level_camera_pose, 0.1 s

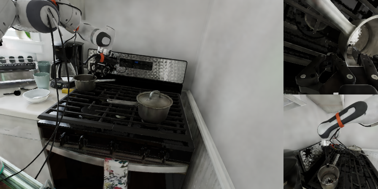R -284 366 1019, -26 96 -8, -90 -27 -34, 42. Camera 480, 4 41 91, 99 -10 0
R429591505474596492410473466042

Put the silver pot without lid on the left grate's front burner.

R428595504476597492409475466042
